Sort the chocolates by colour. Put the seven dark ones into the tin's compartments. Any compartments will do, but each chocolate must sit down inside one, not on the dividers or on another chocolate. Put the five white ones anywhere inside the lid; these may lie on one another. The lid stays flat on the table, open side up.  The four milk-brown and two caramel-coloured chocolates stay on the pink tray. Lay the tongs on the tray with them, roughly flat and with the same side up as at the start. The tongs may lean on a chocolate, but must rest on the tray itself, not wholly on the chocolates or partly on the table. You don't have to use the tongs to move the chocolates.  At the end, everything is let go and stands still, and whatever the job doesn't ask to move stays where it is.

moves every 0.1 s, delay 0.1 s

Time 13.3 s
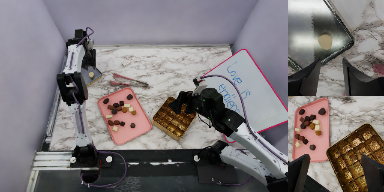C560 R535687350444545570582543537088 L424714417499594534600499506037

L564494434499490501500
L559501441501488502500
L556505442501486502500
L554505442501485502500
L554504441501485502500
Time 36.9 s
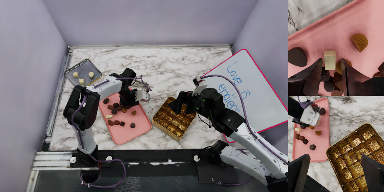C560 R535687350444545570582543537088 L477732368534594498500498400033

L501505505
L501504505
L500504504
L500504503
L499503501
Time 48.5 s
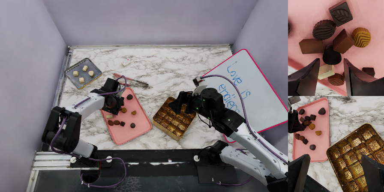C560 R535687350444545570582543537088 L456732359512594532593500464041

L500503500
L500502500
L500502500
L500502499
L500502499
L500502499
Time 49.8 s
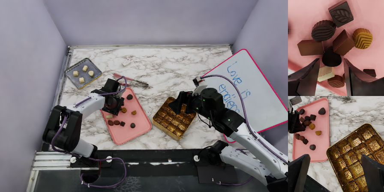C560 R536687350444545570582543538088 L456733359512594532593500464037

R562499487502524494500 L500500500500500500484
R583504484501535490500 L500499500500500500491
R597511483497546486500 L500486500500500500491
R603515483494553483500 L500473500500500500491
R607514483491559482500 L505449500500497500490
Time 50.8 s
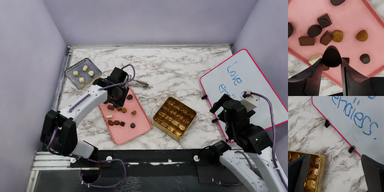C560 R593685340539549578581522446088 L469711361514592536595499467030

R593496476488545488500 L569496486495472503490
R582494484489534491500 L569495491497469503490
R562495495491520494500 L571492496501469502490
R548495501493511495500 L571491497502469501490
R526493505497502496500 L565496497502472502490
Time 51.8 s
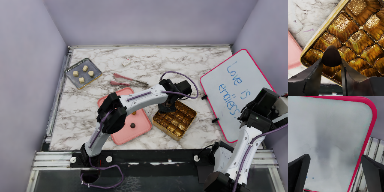C560 R632685332581550530534501406088 L525716353499595532600498509030

R502497499 L489497504502495503490
R502498499 L489497504502497504490
R502498499 L489498504502497504490
R501498499 L489497504502498504490
R501498499 L490497503501498504490
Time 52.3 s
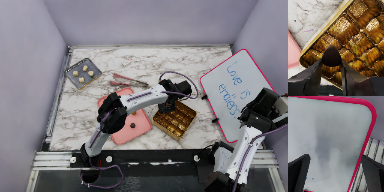C560 R632685332581550530534500406088 L524717354498594533599498512030

R501498499 L491498502500499503490
R501498499 L493498502
R501498499 L497497502
R501498499 L499498501
R501498499 L501497500
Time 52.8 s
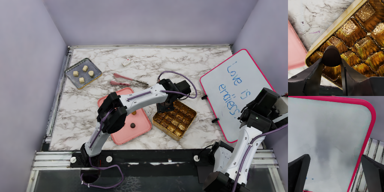C560 R632685332582550530534500406088 L521717354493594533599502514030

L502497500
L502497500
L503498500
L502498500
L502498500
L502498500
L502498500
L502498500
L507503499501499498490
L511507499502498497490
L511513499502498497490
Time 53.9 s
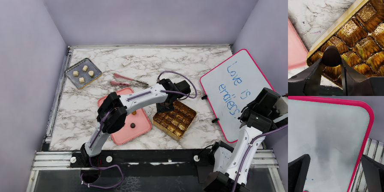C560 R632684332582549529533500406088 L522717354494594533599502514030

L509518499
L504522497500499500490
L499522495499499502490
L501517496
L501514496
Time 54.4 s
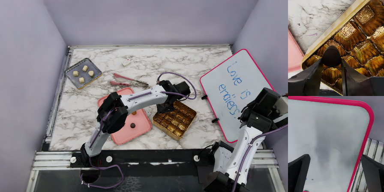C560 R632684332582549529533500406088 L522720355495594534599500516030

L502512496
L502513496
L501512496
L501513496
L500512496
L501509498
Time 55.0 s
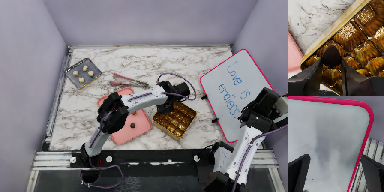C560 R632684332582549529533500406088 L523721354495594534599500516030

L500507499
L500504501
hold
hold
hold
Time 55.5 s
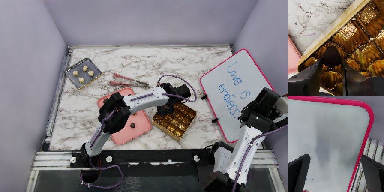C560 R632684332582549529533500406088 L523723354494594533599501516030

L499499500500501500514
L500499500
L499484500
L499470500500501500492
L479460493500500500491
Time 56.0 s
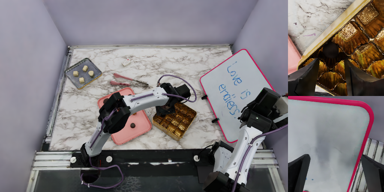C560 R632684332582549529533500406088 L523723354493594533599501516042

L459454487500501500493
L433463478
L419467476
L416479479
L422492483502500497500
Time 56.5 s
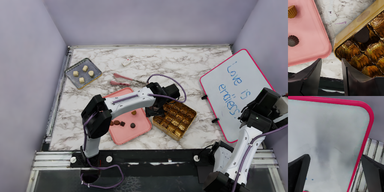C560 R632684332582549529533500406088 L504713347491594532599504516034

L439514486502501496500
L453529489502502496500
L476533497502503496500
L494531503502503495500
L507516508502502494500
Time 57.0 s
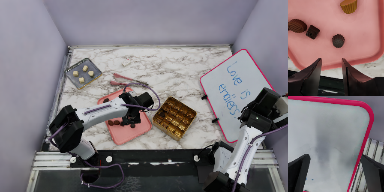C560 R632684332582549529533500406088 L480721339488594532598506517034

L510506508502502494500
L507500506501501495500
L504500503500501497500
hold
hold
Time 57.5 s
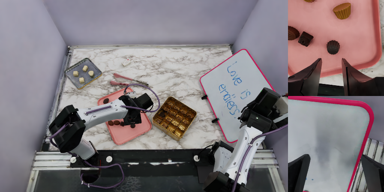C560 R632684332582549529533500406088 L482724341493593535599502516034

hold
hold
L500500498
hold
hold
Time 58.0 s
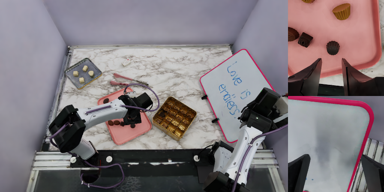C560 R632684332582549529533500406088 L482724341494594534599501515034

hold
hold
hold
L502504502501500499505
L505509504502500498505
L504514504
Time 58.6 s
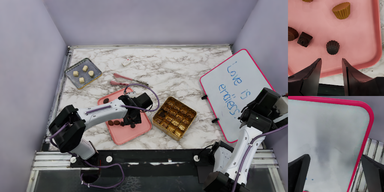C560 R632684332582549529533500406088 L482725341494594534599501515037

L504517504
L503519503
L503520502
L501518501500500501500
L500515500499500502500
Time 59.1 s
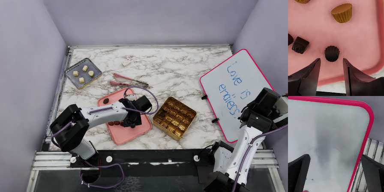C560 R632684332582549529533500406088 L482730341495594534599499515039

L500509500
L500506500
L500504500
L500504500
L500504500
L500503500
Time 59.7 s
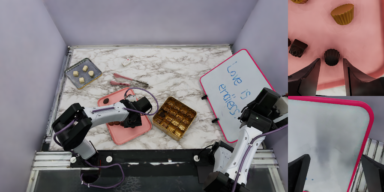C560 R632684332582549529533500406088 L482733341495594534599500515039

L500502500
hold
hold
hold
hold
L500499500500500500475
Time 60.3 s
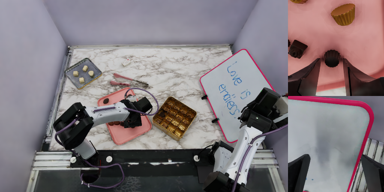C560 R632684332582549529533500406088 L482734341494594533599501515039

L500499501500500500475
L500499501500500500481
L501499500500500500490
L500488500500500500490
L501477501500500500490
L504455501500504500490
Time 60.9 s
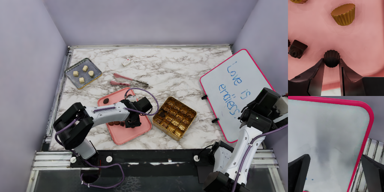C560 R632684332582549529533500406088 L481733341493594533599502515024

L509434503501508499490
L527427504502514498490
L540431502500520499490
L555456500498524502490
L564480499496526505490
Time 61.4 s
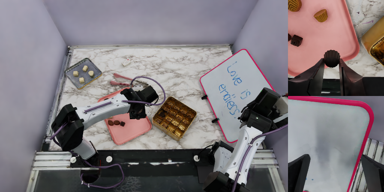C560 R632684332582549529533500406088 L492712345502593538600497504024

L562503499496523506490
L559511500496521504490
L540513500498515501490
L526514499499510499490
L512508499499505498490
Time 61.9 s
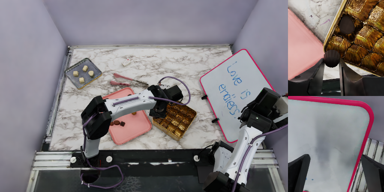C560 R632684332582549529533500406088 L514715346504594534598503479024

L509502499500503497490
L506501498499503498490
L505501497499502498490
L504501497
L504501497
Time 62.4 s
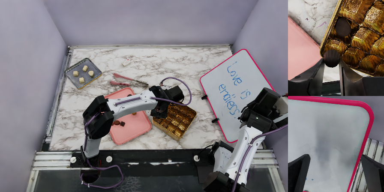C560 R632684332582549529533500406088 L516716347506594534597502477024

L503501497
L502501497
L501501498
hold
hold
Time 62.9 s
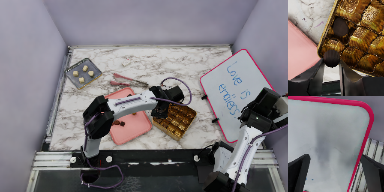C560 R632684332582549529533500406088 L517716346508594533597500476024

hold
L501504501501501500490
L502509502501501499490
L501513501
L501515501
L501512501
L500510500500500500490
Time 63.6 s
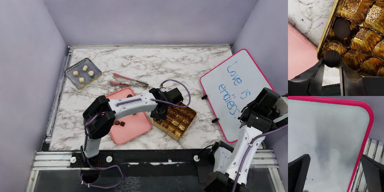C560 R632684332582549529533500406088 L516721346508594533597501476024

L501506501
L501503501
L501502501
hold
hold
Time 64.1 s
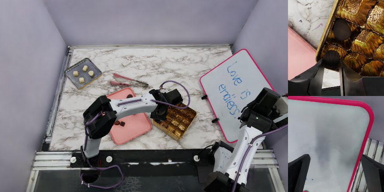C560 R632684332582549529533500406088 L516722346508594533597500475024

L500501500500500500514
hold
L499484500
L497467501500501500492
L474460511500508500491
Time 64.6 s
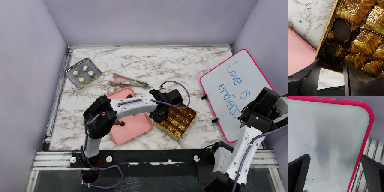C560 R632684332582549529533500406088 L516722346508594533597501475036

L452455522501516500493
L428463531501524500500
L414471536501530500500
L414482535501537500500
L422490534501542499500
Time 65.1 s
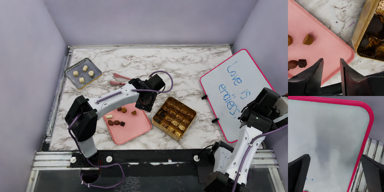C560 R632684332582549529533500406088 L495712355512595530591501459029

L427495534501545498500
L429497534502546496500
L439511529503543496500
L448525524503540496500
L472533513503532496500
